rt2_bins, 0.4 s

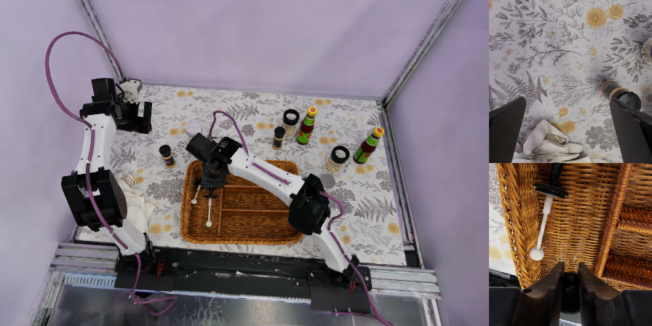R 236 123 116, 23 23 -95, 11 -97 -21, 13. L 411 387 185, 62 -8 -78, -13 -99 0, 85. Camera -156 2 990, 49 2 -87, 6 -100 2

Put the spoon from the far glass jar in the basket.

0 126 130 103 125 144 133 255 128 128 128 128 128 128 0
